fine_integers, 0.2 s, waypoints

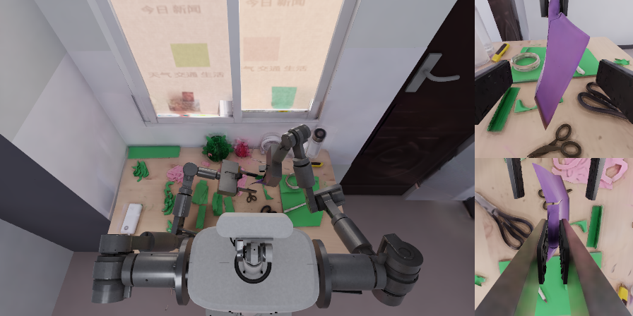R 453 -76 186, 1 21 -98, 100 -5 -1, 8. L 456 -25 140, -6 -95 -31, -100 7 -1, 80. Camera -137 15 1276, 55 3 -84, 2 -100 -3
45282,-7584,18638,-21593,-20560,-2270,832,45620,-2469,13961,13801,-14804,10058,7980

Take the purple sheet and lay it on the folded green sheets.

45297,-7522,18607,-21744,-20581,-2226,0,45777,-2222,13923,13951,-14784,10009,8039
